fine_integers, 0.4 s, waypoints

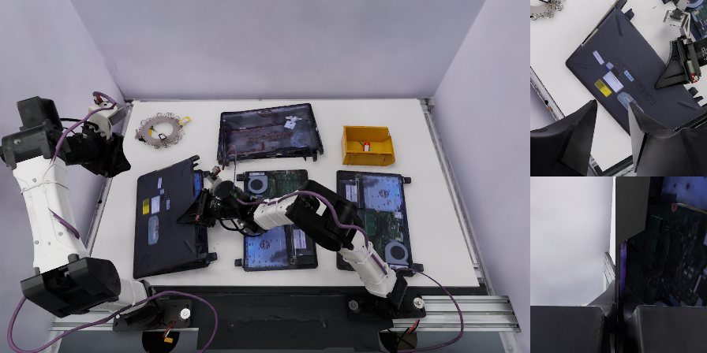R 247 238 77, 22 92 -31, 5 -33 -94, 2. L 299 333 305, 58 -40 -71, -56 -83 1, 36. Camera -165 -11 950, 53 0 -85, -4 -100 -3
24696,23830,7744,-18898,1019,-2474,173,29943,33349,30473,25937,-7943,10581,3568

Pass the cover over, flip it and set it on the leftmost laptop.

24726,23873,7902,-18872,1012,-2485,7843,29947,33351,30476,25937,-7948,10603,0
